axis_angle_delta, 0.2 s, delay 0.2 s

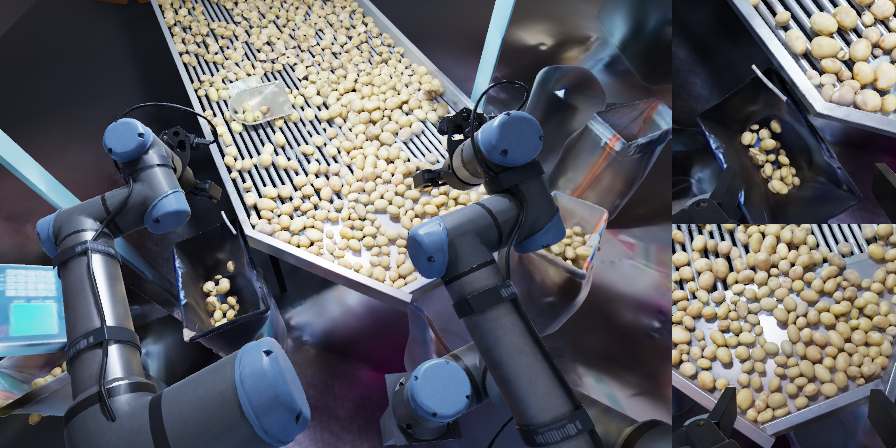R 374 -302 422, 47 1 -88, 3 -100 1, 87. L 472 261 320, 33 -6 -94, -25 -97 -3, 87. Camera -132 -37 1064, 55 -4 -83, -9 -100 -1

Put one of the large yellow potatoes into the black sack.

right gripper: 8.8
left position: 8.5 -4.1 -8.5; rotation: 0.24 0.44 -0.87 15.1; gripper: 8.8
